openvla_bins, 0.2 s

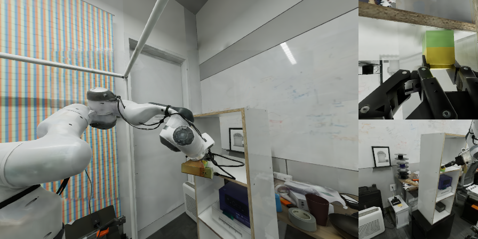R 140 228 624, 37 52 77, -90 1 43, 29. Camera 253, -6 -100 4

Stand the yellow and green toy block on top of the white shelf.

123 130 135 128 129 128 0
